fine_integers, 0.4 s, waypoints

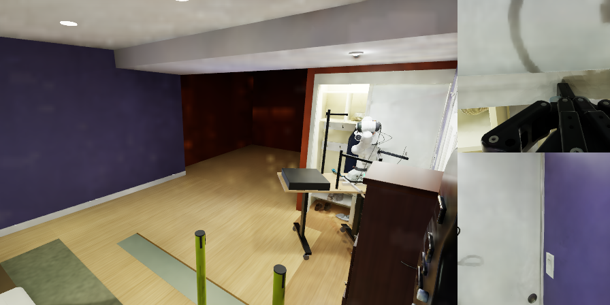R 458 -195 475, 82 -56 -9, -7 6 -100, 0. Camera -2634 1396 1067, 96 5 -26, 5 -100 0
45841,-19518,47529,-9033,17242,-15613,16

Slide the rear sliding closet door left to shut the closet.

50756,-18757,47654,-9233,17408,-15500,2
